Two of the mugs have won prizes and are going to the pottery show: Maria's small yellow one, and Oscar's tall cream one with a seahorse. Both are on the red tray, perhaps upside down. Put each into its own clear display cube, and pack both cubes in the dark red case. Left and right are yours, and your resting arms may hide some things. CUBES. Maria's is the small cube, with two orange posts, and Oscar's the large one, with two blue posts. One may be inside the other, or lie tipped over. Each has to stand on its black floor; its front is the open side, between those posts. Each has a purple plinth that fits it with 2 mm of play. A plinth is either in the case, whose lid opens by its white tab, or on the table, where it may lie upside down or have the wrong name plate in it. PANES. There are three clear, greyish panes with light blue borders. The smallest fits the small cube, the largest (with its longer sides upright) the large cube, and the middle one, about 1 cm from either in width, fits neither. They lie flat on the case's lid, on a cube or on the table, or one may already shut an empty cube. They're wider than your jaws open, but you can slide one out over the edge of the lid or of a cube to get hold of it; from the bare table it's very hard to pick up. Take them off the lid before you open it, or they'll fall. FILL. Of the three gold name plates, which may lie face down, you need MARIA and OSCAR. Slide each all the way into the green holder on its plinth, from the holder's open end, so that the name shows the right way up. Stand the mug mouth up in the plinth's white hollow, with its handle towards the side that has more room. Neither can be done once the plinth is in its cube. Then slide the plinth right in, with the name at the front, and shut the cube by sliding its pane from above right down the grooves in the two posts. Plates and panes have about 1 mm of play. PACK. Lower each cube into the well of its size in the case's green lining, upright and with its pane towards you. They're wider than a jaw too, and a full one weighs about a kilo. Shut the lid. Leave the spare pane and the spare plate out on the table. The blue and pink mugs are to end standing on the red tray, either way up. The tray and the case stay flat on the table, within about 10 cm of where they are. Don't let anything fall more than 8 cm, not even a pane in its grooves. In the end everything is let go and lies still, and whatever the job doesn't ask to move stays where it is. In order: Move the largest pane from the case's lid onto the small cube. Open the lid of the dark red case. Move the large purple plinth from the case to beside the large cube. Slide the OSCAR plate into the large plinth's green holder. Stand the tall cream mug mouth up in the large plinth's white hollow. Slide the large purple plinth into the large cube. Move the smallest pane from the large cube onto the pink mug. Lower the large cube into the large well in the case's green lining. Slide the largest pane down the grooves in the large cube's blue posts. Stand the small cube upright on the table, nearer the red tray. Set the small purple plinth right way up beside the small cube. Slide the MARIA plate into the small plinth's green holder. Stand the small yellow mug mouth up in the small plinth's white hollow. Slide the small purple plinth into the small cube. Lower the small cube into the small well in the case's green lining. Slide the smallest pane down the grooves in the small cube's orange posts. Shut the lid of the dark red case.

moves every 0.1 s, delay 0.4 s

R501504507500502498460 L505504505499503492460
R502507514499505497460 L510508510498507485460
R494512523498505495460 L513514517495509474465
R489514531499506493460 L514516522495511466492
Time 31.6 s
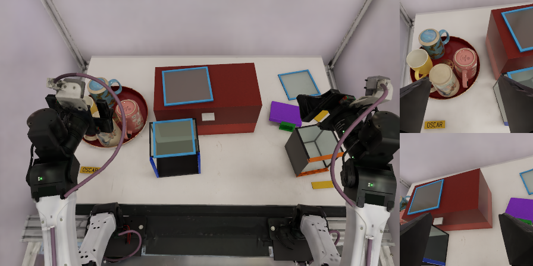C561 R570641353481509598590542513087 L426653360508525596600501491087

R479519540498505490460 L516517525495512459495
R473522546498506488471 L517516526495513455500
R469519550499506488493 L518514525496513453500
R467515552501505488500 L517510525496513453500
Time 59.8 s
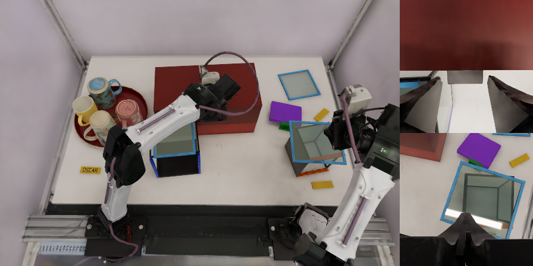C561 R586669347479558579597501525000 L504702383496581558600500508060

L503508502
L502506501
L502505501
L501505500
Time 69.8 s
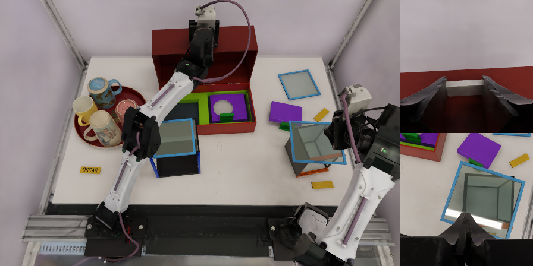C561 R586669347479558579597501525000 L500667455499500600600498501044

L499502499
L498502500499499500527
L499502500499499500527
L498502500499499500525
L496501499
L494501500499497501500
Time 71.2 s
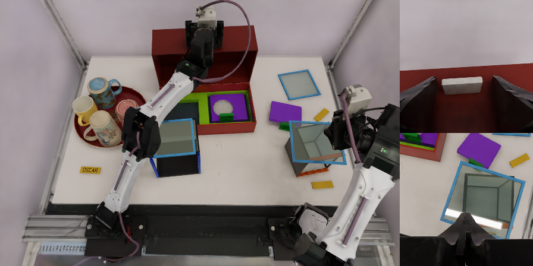C561 R586669347479558579597501525000 L501669454500502600600497500070

L500496500
L500496500
L501496500
L501496500
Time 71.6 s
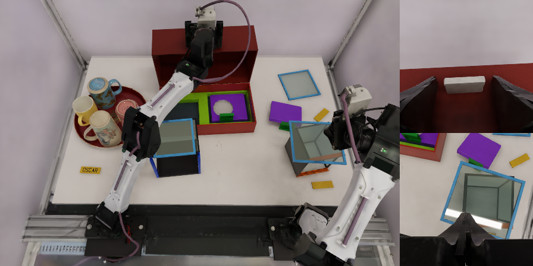C561 R586669347479558579597501525000 L501669454499502600600498501070

L501496500
L500497500
L500497500
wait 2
R495506511501493499523 L500489489502500499500
R489512521502486498523 L500479478503499498500
R478522533502476497521 L498480468
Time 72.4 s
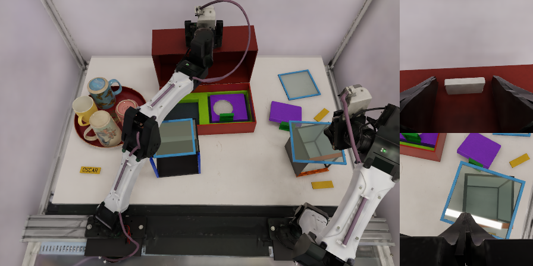C561 R586669347479558579597501525000 L501668454499502600600497501070

R470529540502468497500 L498474458502500499500
R463536546502461497500 L494467451498503499500
R459540548503456497500 L489459449495505498500
R456538550505454497500 L473447451494505497500
R455535550507453497500 L460442452492504496500
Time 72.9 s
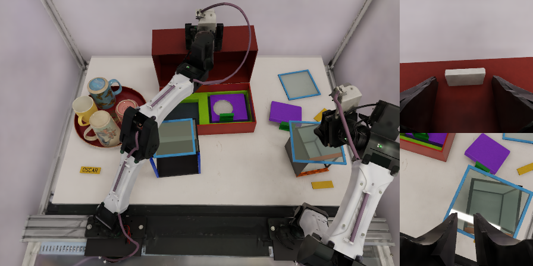C561 R582673351469559575593500538022 L501670451498503600600499502070

R454533546507454498500 L452460448491505497500
R454530544506455499500 L449482444490506498500
R454529543507459500500 L446511443487506501500
R453532540505463501500 L449525443485506501500
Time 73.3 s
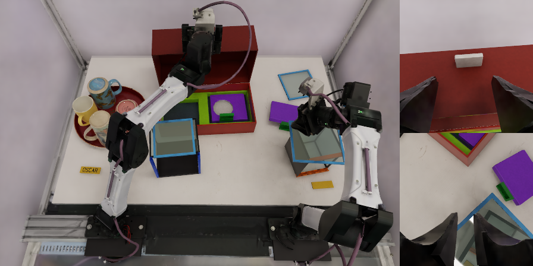C561 R569691367440564548566505575022 L497656436502507600600499498070

R453535536503469501500 L453529443485507501500
R453535535501473502500 L454530442485507501500
R454535535501476502500 L453529440485507502500
R454535535501478502500 L453527439486508502500
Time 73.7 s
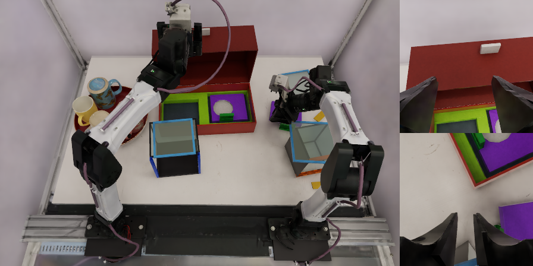C561 R558703381428566524534504594022 L482649422505513599600498495070

R460527528502485502500 L454528439485508502500
R466519520503491502500 L455531438484509503500
R477507504501496503500 L457534438484509503500
R486497500501498504500 L459537437483510504500
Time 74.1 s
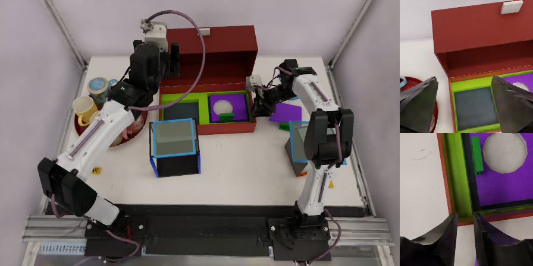C561 R545718396426567504508502600022 L467655405509526596600500491070

R492495499500500504500 L461539436482511503500
R495495497499500504500 L463538436482512503500
R495496496498500504500 L466538436482513502500
R496496495497500503500 L469538436482514501500
